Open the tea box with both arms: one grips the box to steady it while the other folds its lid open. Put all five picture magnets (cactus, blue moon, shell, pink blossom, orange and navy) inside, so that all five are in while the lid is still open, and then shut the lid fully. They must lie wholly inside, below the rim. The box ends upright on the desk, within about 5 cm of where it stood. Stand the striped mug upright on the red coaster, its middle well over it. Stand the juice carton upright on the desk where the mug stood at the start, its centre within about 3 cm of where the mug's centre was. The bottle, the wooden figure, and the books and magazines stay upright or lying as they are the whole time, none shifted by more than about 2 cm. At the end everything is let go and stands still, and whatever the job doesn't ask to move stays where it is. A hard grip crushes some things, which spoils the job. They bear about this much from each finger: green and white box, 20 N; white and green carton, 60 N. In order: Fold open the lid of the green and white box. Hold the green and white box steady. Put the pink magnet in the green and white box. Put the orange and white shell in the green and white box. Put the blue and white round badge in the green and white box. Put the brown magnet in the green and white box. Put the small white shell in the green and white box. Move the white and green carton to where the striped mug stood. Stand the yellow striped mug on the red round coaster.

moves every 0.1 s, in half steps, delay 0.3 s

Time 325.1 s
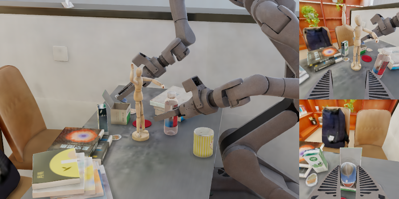C523 R466689698424565503505500600048e535575754 L514674616436549559568500574099e653620576

R496498506
R496498506
R496498506
R498500504
hold
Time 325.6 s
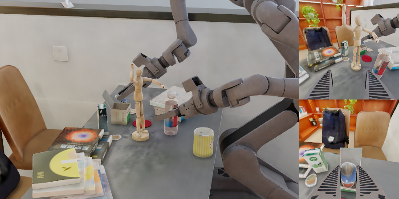C523 R466689698423564504504499600048e535574751 L514674616436549559568500574099e653620576

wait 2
R498518502
R498532502
R504540498
R506526494e499508480
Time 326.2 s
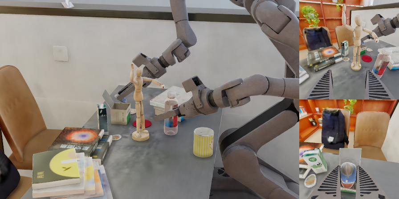C523 R465689698423564504505499600048e535574751 L514674616436549559568500574099e653620576

R504520492e499502480
R502516492
R502518496
R506520498
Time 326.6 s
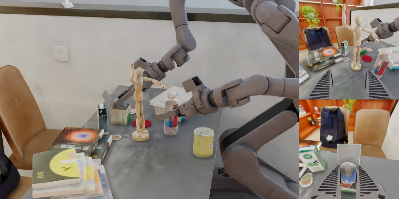C523 R465694699423564504505499600048e535577749 L514674616436549559568500574099e653620576

R506518498
R504518498
R504518496
R506516496
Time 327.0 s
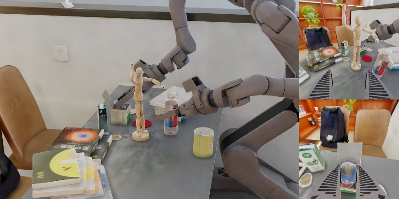C523 R465697699423564505505499600048e534579748 L514674616436549559568500574099e653620576

R506512496
R504508494
R504504494
R506504494
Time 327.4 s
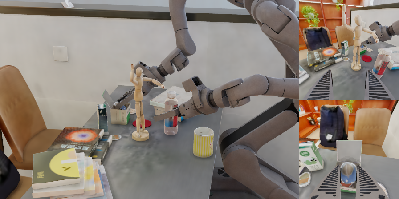C523 R465699699423564505506499600048e534581747 L514674616436549559568500574099e653620576

R506504494
R506504494
R504504496
R502502496
hold
